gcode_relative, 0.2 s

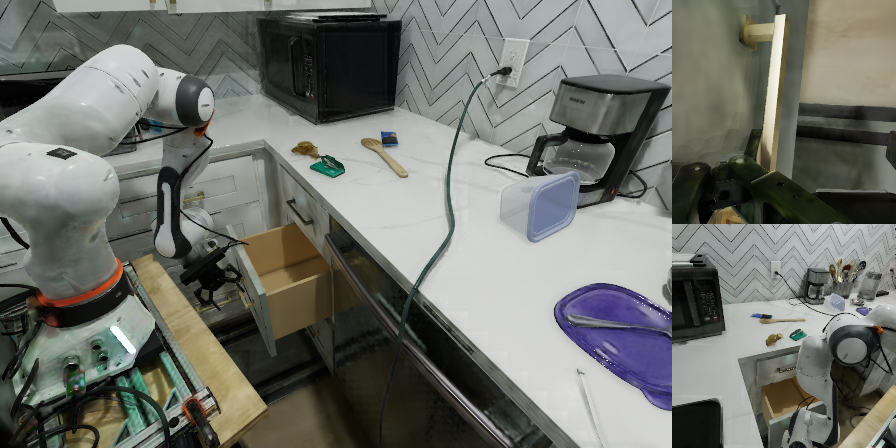R 297 198 -420, 26 -52 -82, -92 13 -37, 88. Camera 37 -609 404, 55 62 -56, 74 -67 -1

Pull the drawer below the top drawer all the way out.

G91 G1 X-0.7 Y0.1 Z0.8 A0.0 B0.0 C0.0 S87.6
